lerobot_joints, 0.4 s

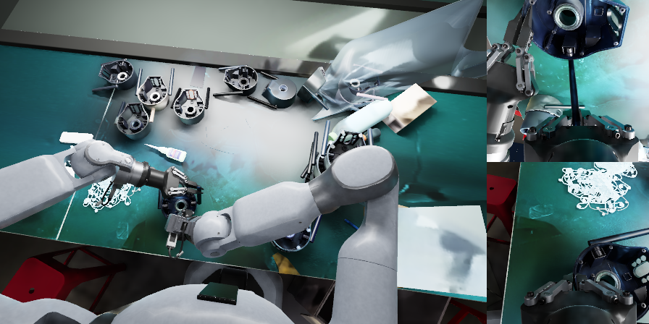R joints -156 -83 92 117 94 -26 30, 243 214 46, 13 59 -80, 99 -9 10, 6. L joints 125 15 -68 -114 117 -7 -44, 336 123 141, 1 -77 -64, 98 14 -15, 12. Camera 187 -30 867, 34 4 -94, 13 -99 0
{"right_j1.pos": -155.9, "right_j2.pos": -82.5, "right_j3.pos": 91.7, "right_j4.pos": 116.9, "right_j5.pos": 93.8, "right_j6.pos": -26.3, "right_j7.pos": 29.7, "right_grip.pos": 7, "left_j1.pos": 125.1, "left_j2.pos": 14.8, "left_j3.pos": -67.6, "left_j4.pos": -113.9, "left_j5.pos": 117.3, "left_j6.pos": -6.7, "left_j7.pos": -44.3, "left_grip.pos": 13}

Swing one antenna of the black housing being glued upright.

{"right_j1.pos": -155.9, "right_j2.pos": -82.5, "right_j3.pos": 91.7, "right_j4.pos": 116.9, "right_j5.pos": 93.8, "right_j6.pos": -26.3, "right_j7.pos": 29.7, "right_grip.pos": 0, "left_j1.pos": 125.4, "left_j2.pos": 11.2, "left_j3.pos": -66.9, "left_j4.pos": -116.2, "left_j5.pos": 128.7, "left_j6.pos": 5.7, "left_j7.pos": -45.4, "left_grip.pos": 35}
